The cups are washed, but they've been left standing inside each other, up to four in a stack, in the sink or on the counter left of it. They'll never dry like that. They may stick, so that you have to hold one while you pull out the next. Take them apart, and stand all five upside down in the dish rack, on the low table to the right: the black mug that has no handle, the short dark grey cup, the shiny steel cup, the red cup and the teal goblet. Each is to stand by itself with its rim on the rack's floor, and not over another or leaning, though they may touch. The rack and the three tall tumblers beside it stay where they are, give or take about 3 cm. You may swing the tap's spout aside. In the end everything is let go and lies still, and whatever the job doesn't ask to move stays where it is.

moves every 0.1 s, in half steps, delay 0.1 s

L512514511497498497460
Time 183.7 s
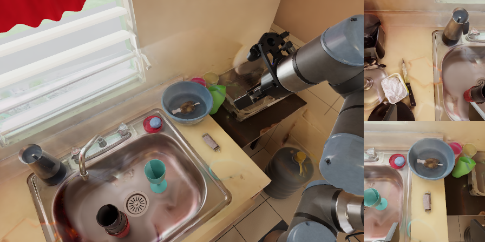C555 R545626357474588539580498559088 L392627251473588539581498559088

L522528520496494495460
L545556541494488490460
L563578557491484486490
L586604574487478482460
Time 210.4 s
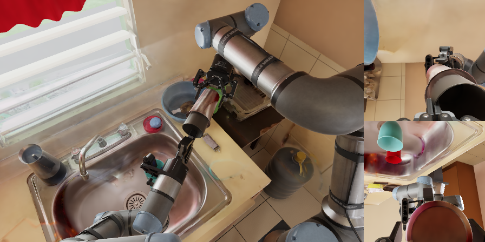C555 R521658375463542417591500459067 L511664354541495591498400496005

R500500500500500500460
R500500500500500500460
R500500500500500500460
R504500507500500500460
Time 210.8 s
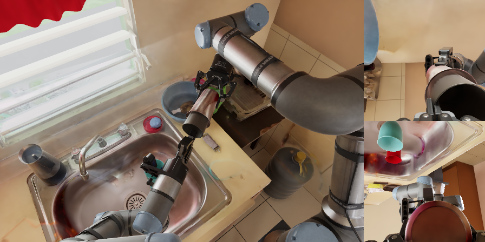C555 R521658375463542417591500459065 L511664354541495591498400496005

R506500513
R512500527
R518500537
R524500553
R529502562
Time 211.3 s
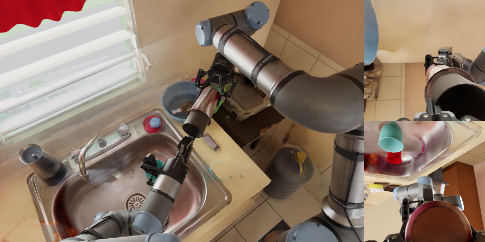C555 R522657377463542417591500459065 L511664354541495591498400495005

R530502564
R529502562
R523502546
R516502531
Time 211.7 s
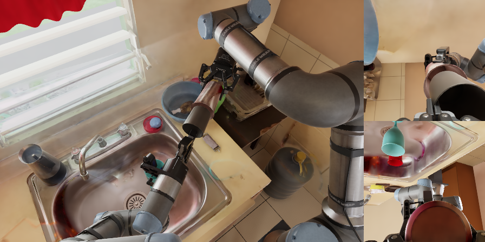C555 R525657385463542417591500459065 L511664354541495591498400495005

R510502518
R505502509
R503502503
R500500500
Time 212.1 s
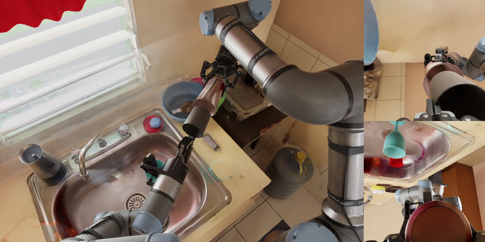C555 R527658388463542417591500459065 L511664354541495591498400496005

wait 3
R510508518508496501490
R522516536517492501490
R546534576534482503490
R565550612548476504490
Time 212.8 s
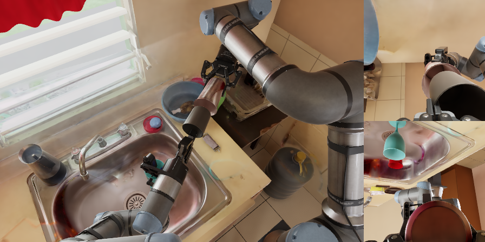C555 R528658389464544418592501460065 L511664354541495591498400496005

R584566646562468505490
R596578673573464506490
R603586691582460507490
R606590701586458506490
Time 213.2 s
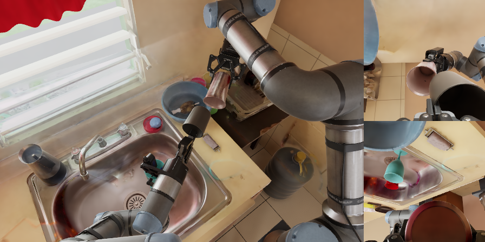C555 R539667408473565429596513476065 L511664354541495591498400496005

R604594708587456508490
R602596709589456506490
R598598713590456508490
R595600713590456508490
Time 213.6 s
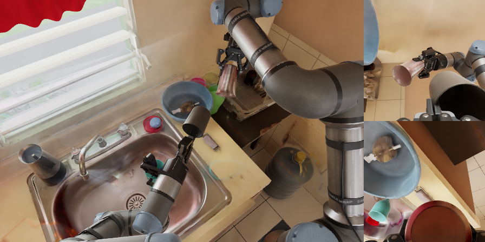C555 R549677429480584450598521497065 L511664354541495591498400496005

R588606711589456506490
R584608712589456506490
R578612711587456508490
R574614709587456508490
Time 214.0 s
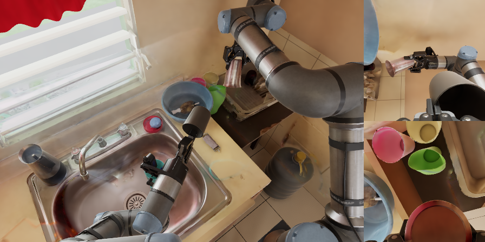C555 R560690455484597481595521523065 L511664354541495591498400496005

R570620705586458506490
R566626700586458506490
R558648675575464505490
R551670651565468506490
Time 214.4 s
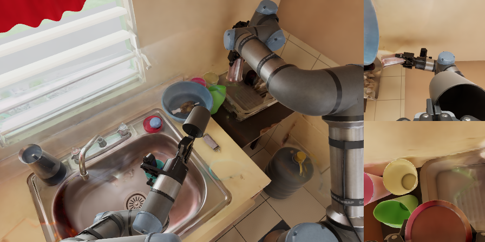C555 R568705480481597514588511546065 L511664354541495591498400496005

R537696607547478503490
R525716570531484503490
R517710538518492500490
R510700518508496501490
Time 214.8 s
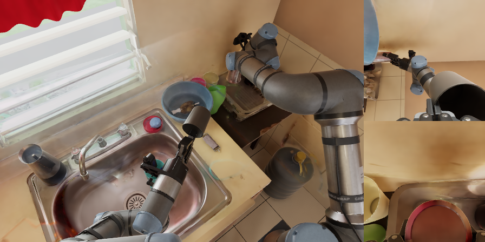C555 R573727495476592532583501556065 L511664354541495591498400496005

R505662506
R503626500
R502590499
R501564502
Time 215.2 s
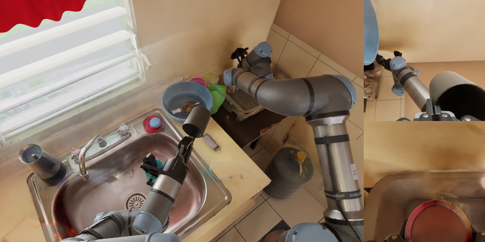C555 R574749497476591534582500557065 L511664354541495591498400496005

R501540502
R501524502
R501512502
R501506502
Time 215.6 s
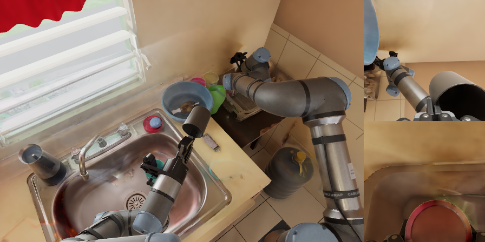C555 R574753497476591534582500557065 L511664354541495591498400496005

hold
hold
hold
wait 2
R500498500500500500523
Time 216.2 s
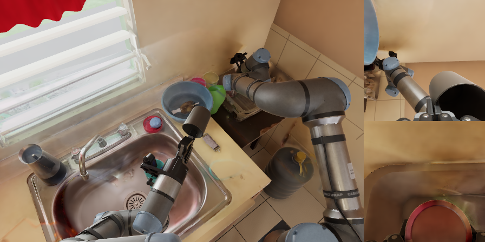C555 R574754497476591534582500557065 L511664354541495591498400496005

R500498500500500500523
R500498500500500500523
R500498500500500500523
R500476500500500500523
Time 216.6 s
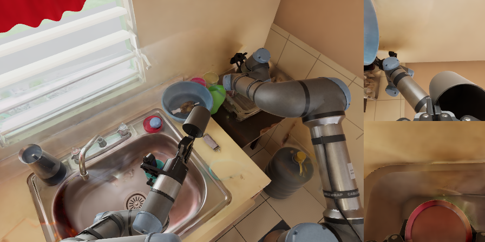C555 R574754497476591534582500557078 L511664354541495591498400496005

R500452497500500500510
R502406493
R501366489499500498500
R493334461487506497500
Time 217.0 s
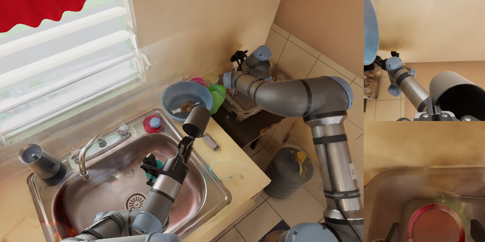C555 R574749497476591534582500557088 L511664354541495591498400496005

R487314435477510498500
R472318395462518495500
R461326363449524496500
R452340337440530493500
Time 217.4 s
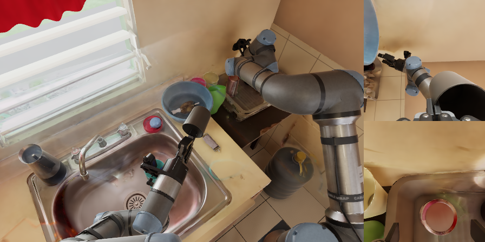C555 R572725488478594525585505553088 L511664354541495591498400496005

R446348321434534493500
R443354310431536493500
R440358305428536492500
R436360306428536492500
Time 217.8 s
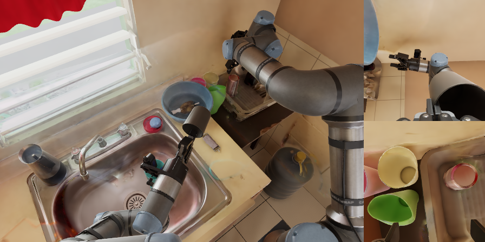C555 R565708467483598501591516538088 L511664354541495591498400496005

R432360304428536492500
R426364303428536492500
R422366304425536492500
R416370304425538492500
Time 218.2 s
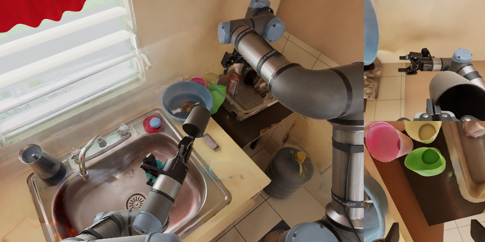C555 R557691444484595474596522518088 L511664354541495591498400496005

R412372305425538492500
R408376303427538491500
R404378304428536492500
R401382304428536492500
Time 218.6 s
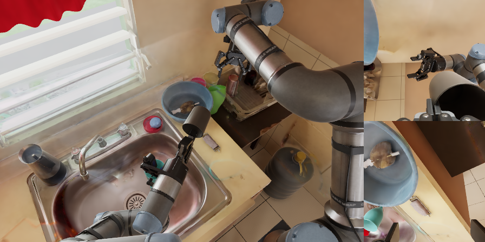C555 R548678423481585451598521498088 L511664354541495591498400496005

R398384306428536492500
R396390305425536492500
R393392308425536492500
R399400321431534493500
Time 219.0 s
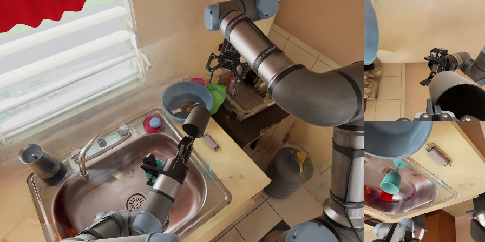C555 R535665400474568431596515478088 L511664354541495591498400496005

R407408336437532493500
R425426367450526493500
R442444397461520494500
R462464433473512496500
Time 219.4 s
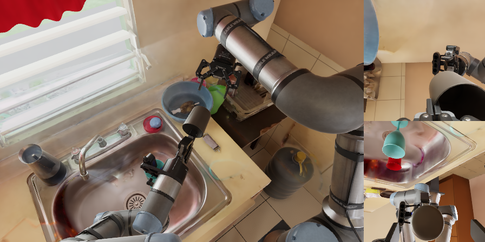C555 R523652378465547419592503462088 L511664354541495591498400496005

R477478460485508497500
R488488476492504499500
R495494488
R498498494
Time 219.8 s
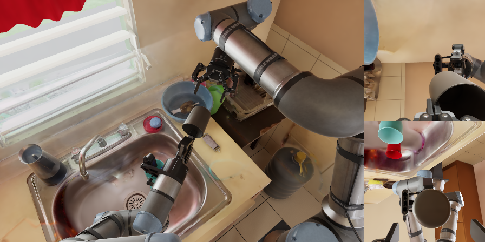C555 R520650374462542418591500459088 L511664354541495591498400496005

R499498496
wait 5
R493508485
R484516472
R474526451
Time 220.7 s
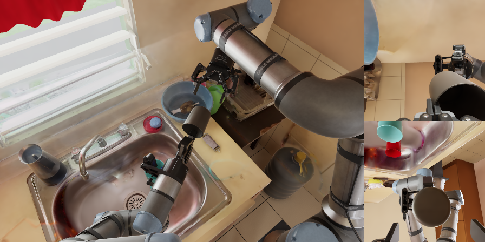C555 R520650372462542417591500458088 L511664354541495591498400496005

R467534436
R466536429
R465538427
R469534435
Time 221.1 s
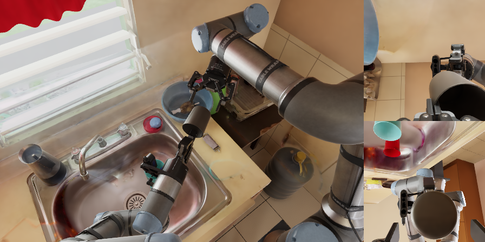C555 R516654364462542417591500459088 L511664354541495591498400496005

R474530444
R482520460
R489512475
R494506487
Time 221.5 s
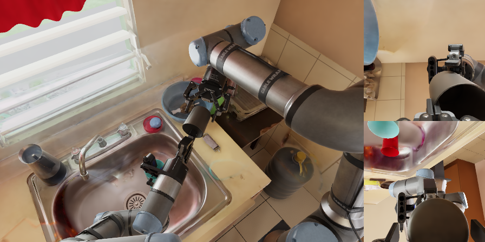C555 R513657359462542417591500459088 L511664354541495591498400496005

R498504494
hold
hold
hold
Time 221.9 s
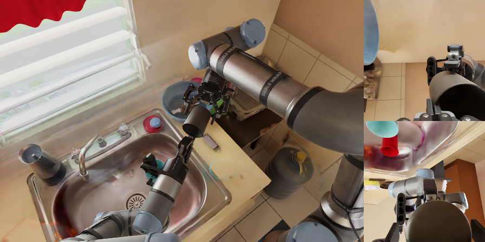C555 R513657357462542417591500458088 L511664354541495591498400496005

R498500501500498500460
R498500501500498500460
R500500500500498500460
hold
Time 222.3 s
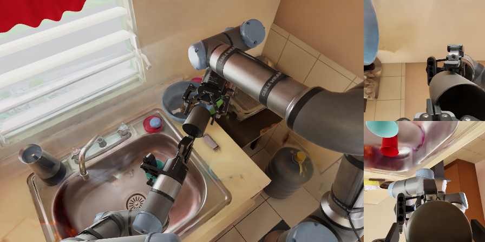C555 R513657357463542417591500459081 L511664354541495591498400496005

R500500500500500500460
R498500501500500500460
R498500501500500500460
R498500501500500500460
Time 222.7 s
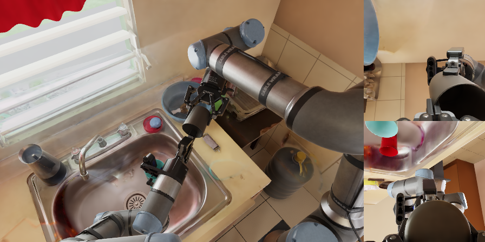C555 R513658357463542417591500459067 L511664354541495591498400496005

hold
hold
L499500498500502500530
L500500497500502500530
L500500497500502500530
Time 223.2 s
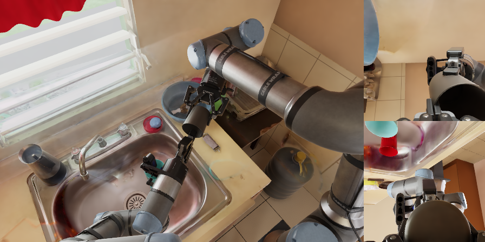C555 R513658357463542417591499459067 L511664354541495591498400496005

L500500497500500500530
R514506517506498500490 L493500488500500500522
R527512535511494501490 L486500478500500500508
R553524570524488504490 L477502457
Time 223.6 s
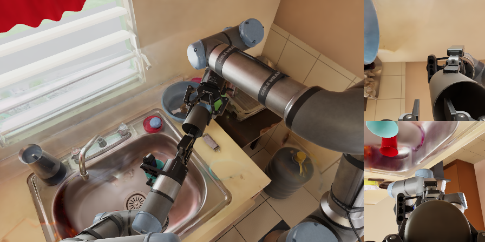C555 R513658358463542417591500460067 L511664353542495591498400496035

R576534600535482504490 L471502441
R601544632546478505490 L456508419497500503500
R619550654554474505490 L444514406493500504500
R629556669559472505490 L428528399484498509500
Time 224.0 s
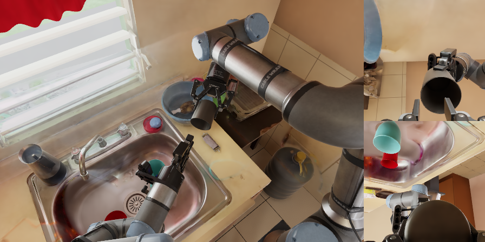C555 R523662371469554422594508468067 L507665345542496591498400497035

R635560679562470505490 L415540396476498512500
R636562684564468504490 L404552401466500515500
R636564687564468504490 L396562404459500519500
R632566689565468506490 L392568408454500520500
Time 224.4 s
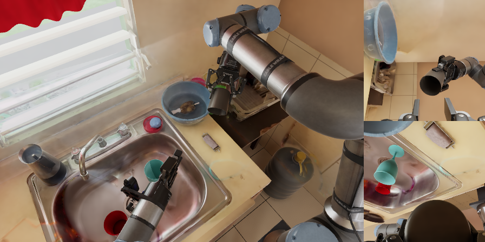C555 R538670392476572435597517483067 L496670333541509591504400508035

R631568690565468506490 L390572409453500521500
R628570693565468506490 L389574411450500521500
R626572694565468506490 L389576411450500521500
R624574694565468506490 L389576411450500521500
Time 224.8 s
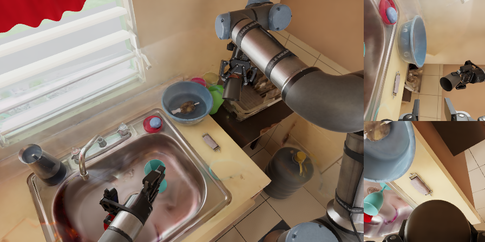C555 R554678415481587454598522502067 L482679323539531587513405528035

R622576695565468506490 L389578411450500521500
R618578696565468506490 L390578409448502522500
R615580696564468504490 L390578409448502522500
R610582697564468504490 L390578409448502522500
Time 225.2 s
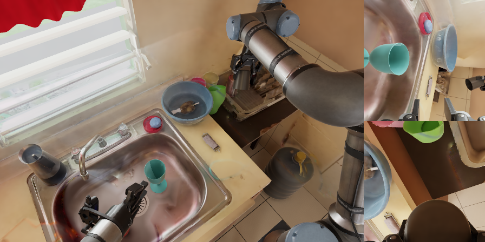C555 R568688439483596477595522521067 L468688313535552578522415547035

R608584697564470504490 L389578408448502522500
R605586697565470506490 L389576408450502524500
R603588698565470506490 L387574409450500524500
R602590696565468506490 L390580412447500524500
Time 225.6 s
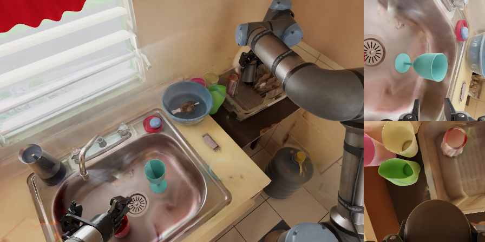C555 R580698463482598501591516538067 L455698302529571565529429564034

R601592695565468506490 L391586414445500525500
R592614678559472505490 L403598422444500526500
R584636662555474503490 L412610430444502526500
R565666621541480502490 L430618444445502525500
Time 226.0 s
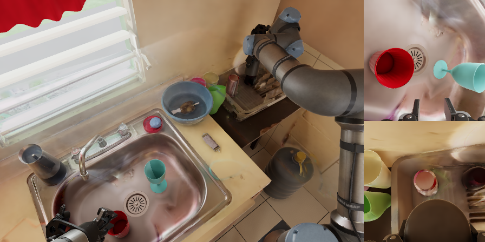C555 R590709483479595521586508551067 L444707293522584549535446577034

R546692586530486501490 L447620456448502522500
R530710551518492500490 L464610470456502519500
R517720527510496499490 L476600481463500518500
R510706512 L487578490472500513500
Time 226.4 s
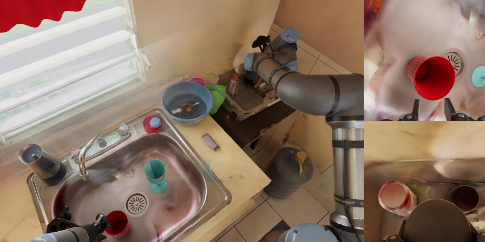C555 R597734496476591534582500557067 L436723287513595528540469587034

R505688503 L492560494479500512500
R503648500 L496538498488500507500
R503614500 L497522500491500505500
R503580500 L497512500
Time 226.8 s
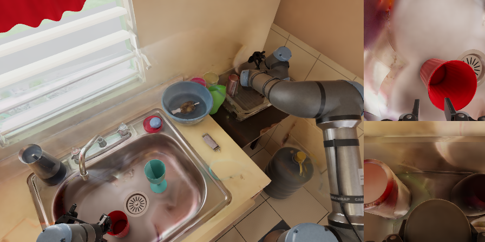C555 R597755497476591534582500558067 L436730286509598520541478589034

R503558500 L498506501
R503536500
R502522499
R502512499
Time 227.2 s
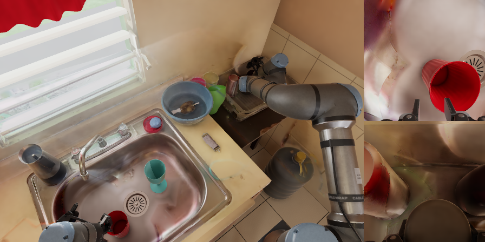C555 R597762497476591534582500558067 L436730286509598519541479589034

R502506499
hold
hold
hold
R502502499500500500521 L495520507
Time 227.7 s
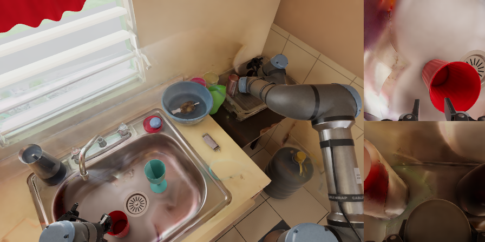C555 R597762497476591535582499558067 L435730286508598518541480589034

R502502499500500500521 L492538515
R500502500500500500521 L493558519
R500500500500500500521 L495570519
R500500500500500500521 L499570517
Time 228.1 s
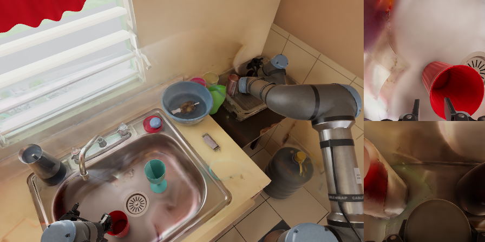C555 R598762496476591535582499558073 L435734288509598518541480589034

R500500500500500500508 L502566514
L503548510
L502530506
L501516504
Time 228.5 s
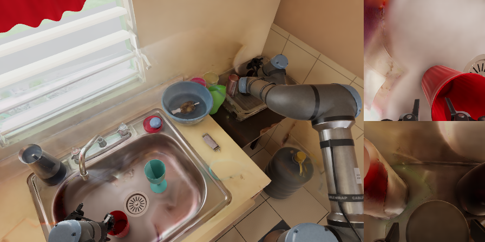C555 R598762497476591535582499558088 L435742290509598518541480589034

L500508503
hold
hold
hold
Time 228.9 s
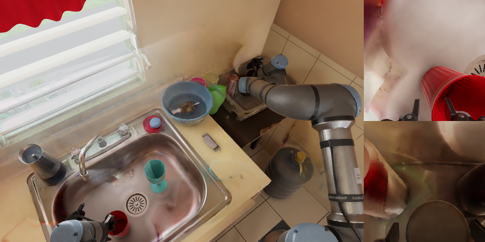C555 R598762497476591535582499558088 L435743290509598518541480589034

hold
hold
L500498500500500500466
L500498500500500500466
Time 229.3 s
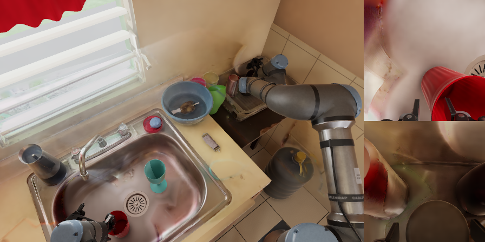C555 R598762497476591535582499558088 L435744290509598518541480589034

L500498500500500500466
R500498500
L500498500500500500475
L500498500500500500489
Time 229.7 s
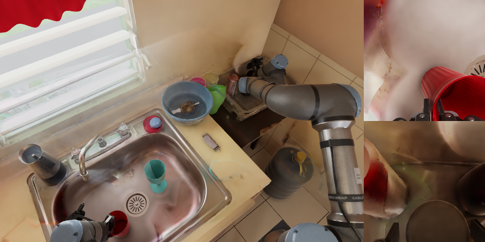C555 R598762497476591535582499558088 L435743290509598518541480589006

R500474500 L500482500500500500494
R502452499 L500468500500500500494
R502402499 L503436500502500499494
R503358497 L504412502
